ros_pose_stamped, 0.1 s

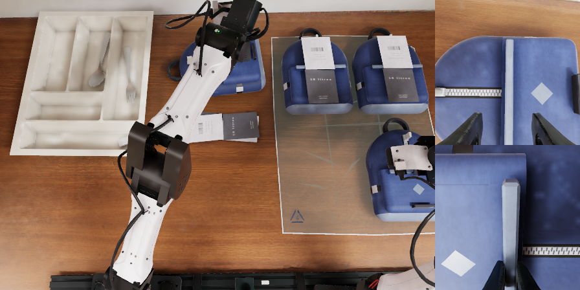R 293 -381 93, -2 -1 -100, 100 6 -2, 9. L 564 76 144, 55 9 -83, 17 -98 0, 37. Camera 59 55 896, 32 3 -95, 5 -100 -2
right_pose: {position: {x: 0.2926, y: -0.3809, z: 0.0930}, orientation: {x: -0.686, y: -0.728, z: 0.008, w: 0.004}}
right_gripper: {position: 0.0090}
left_pose: {position: {x: 0.5643, y: 0.0759, z: 0.1442}, orientation: {x: -0.953, y: -0.083, z: -0.291, w: 0.024}}
left_gripper: {position: 0.0371}

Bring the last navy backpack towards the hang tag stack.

right_pose: {position: {x: 0.2937, y: -0.3814, z: 0.0915}, orientation: {x: -0.685, y: -0.728, z: 0.006, w: 0.000}}
right_gripper: {position: 0.0000}
left_pose: {position: {x: 0.5757, y: 0.0764, z: 0.1355}, orientation: {x: -0.953, y: -0.084, z: -0.291, w: 0.023}}
left_gripper: {position: 0.0374}
